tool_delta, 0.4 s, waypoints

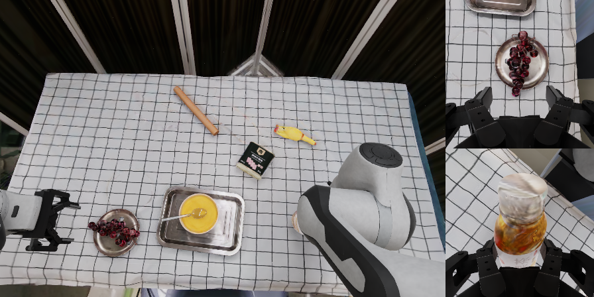R 285 737 52, 2 95 -32, -82 -17 -55, 53. L -373 709 66, 33 94 -2, -2 -2 -100, 71. Camera 858, 2 93 36, 100 -2 0

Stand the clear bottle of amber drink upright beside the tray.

R446538484493547517461 L500500500500500500501
